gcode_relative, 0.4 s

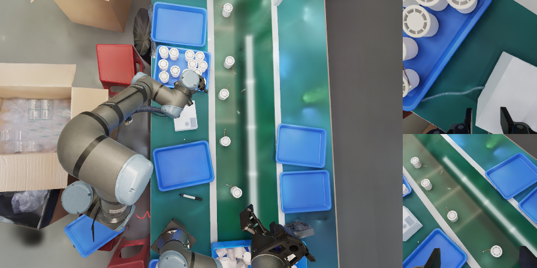R 376 -277 626, 49 3 -87, 0 -100 -3, 88. L 601 200 167, -3 7 -100, -30 -95 -6, 35. Camera 377 51 1242, 12 -5 -99, 62 -78 12

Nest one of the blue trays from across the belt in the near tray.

T2 G91 G1 X-0.2 Y0.3 Z-0.1 A-0.2 B0.2 C-0.2 S34.8
